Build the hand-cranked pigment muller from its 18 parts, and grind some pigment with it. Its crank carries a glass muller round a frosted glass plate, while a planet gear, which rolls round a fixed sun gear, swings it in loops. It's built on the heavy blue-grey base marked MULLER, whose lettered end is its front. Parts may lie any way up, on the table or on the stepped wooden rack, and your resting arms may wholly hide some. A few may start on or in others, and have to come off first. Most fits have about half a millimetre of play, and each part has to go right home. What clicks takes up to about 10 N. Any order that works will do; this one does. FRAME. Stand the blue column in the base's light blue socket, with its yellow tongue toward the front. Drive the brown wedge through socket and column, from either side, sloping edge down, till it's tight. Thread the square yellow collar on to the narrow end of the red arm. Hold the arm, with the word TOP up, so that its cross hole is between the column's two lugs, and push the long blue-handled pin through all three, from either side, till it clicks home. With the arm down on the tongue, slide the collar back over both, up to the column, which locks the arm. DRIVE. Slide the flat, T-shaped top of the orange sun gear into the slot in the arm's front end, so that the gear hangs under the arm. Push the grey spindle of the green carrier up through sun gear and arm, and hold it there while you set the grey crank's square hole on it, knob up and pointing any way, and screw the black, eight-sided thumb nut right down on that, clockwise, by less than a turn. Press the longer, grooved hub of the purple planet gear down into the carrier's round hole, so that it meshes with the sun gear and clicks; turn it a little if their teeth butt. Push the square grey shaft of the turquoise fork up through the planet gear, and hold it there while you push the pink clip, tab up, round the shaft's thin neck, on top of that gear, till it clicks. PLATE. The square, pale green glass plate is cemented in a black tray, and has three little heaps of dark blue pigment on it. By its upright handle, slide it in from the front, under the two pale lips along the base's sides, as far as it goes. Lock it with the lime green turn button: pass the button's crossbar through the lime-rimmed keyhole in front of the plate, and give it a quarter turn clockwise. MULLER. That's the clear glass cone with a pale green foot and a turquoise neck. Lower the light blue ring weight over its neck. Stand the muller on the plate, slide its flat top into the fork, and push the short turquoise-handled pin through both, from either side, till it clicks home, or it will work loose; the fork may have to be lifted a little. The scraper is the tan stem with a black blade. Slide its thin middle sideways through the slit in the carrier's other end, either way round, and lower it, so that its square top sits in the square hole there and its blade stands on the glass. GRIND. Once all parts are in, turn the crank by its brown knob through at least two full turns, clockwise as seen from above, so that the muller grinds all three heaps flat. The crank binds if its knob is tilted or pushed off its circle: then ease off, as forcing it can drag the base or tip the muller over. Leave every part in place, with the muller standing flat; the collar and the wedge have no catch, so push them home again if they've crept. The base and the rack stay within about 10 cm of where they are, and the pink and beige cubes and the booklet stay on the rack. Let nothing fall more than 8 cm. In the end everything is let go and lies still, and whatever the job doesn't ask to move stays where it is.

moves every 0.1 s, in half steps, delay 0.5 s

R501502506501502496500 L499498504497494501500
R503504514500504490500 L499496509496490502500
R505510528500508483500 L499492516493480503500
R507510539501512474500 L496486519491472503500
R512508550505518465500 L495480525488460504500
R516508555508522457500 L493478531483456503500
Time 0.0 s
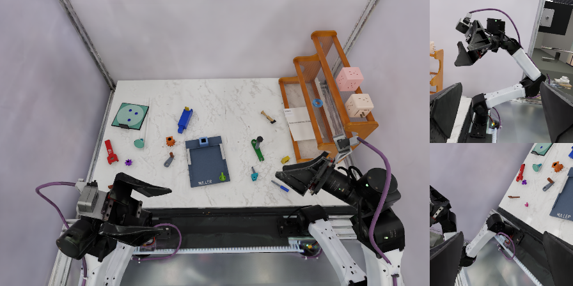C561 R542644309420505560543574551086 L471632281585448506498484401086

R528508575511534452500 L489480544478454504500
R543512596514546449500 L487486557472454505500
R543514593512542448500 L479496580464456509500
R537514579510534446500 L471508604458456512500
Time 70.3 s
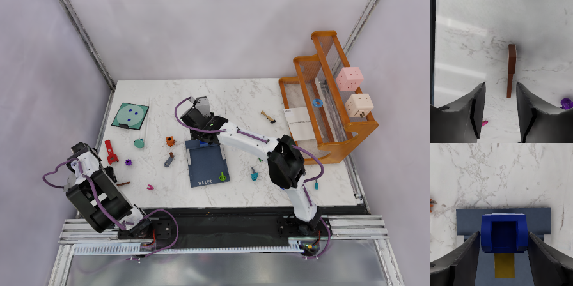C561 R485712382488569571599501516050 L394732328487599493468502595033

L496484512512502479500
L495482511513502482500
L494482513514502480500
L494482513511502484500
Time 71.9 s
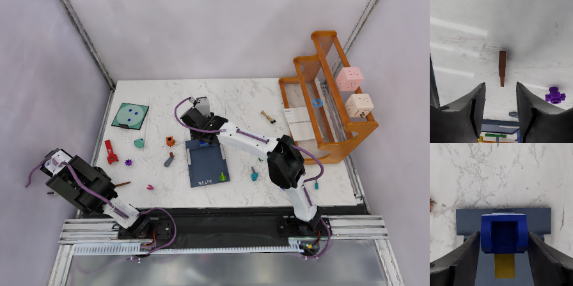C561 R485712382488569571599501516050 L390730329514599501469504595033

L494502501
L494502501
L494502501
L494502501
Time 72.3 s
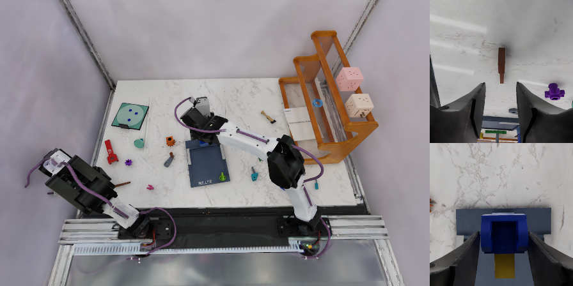C561 R485712382488569571599501516050 L390730329515599502469503595033

L494502501
L494502501
L496502502
L496500502
L496500502
L496500502
L496500502
L496512502
L496522502501500503500
L496532502
L496538502
L496540499501500506500
L496536499500500507500
L497528498498500506500
L498526496
L499528497
L499532497
L499528497
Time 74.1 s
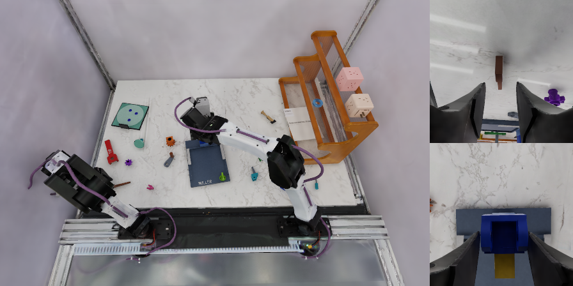C561 R485712382488569571599501516050 L390734330515599503469502595033

L501522496
L501516496
L501514496
L501512496
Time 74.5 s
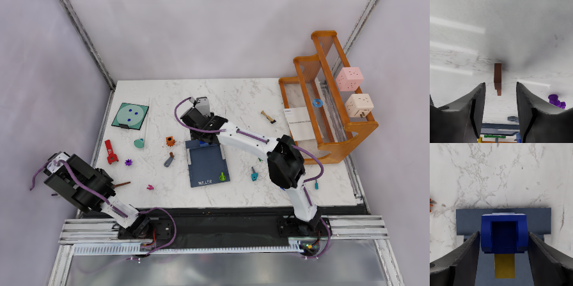C561 R485712382488569571599501516050 L390736330514599503469501595033

L501512496
L501512496
L501512496
L501512496498500503467
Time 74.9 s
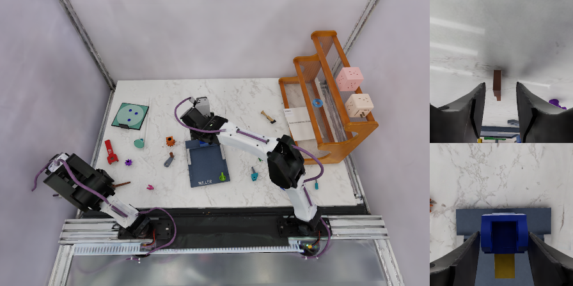C561 R485712382488569571599501516050 L390737330514599503469501595033

L501512496498500503467
L501512496498500503480
L501512496498500503493
L501512496498500503493
L501512496498500503493
L501512496
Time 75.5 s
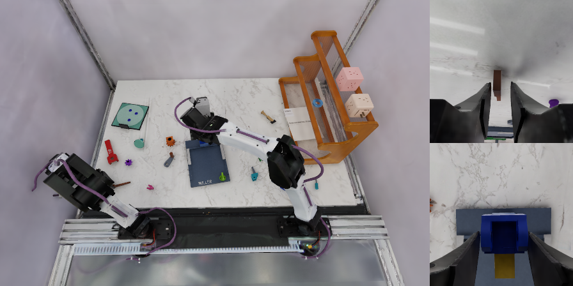C561 R485712382488569571599501516050 L390737330514599503469501595007

L501512496
L501512496
L501512496
L501512496
L501512496
L501512496
L501512496
R499500494500500500536 L501500496
R501500491503500499536 L501486496
R503502482507500500525 L509472501
R505504475512500501500 L520458506
R510502461517500500500 L543452522497502501493
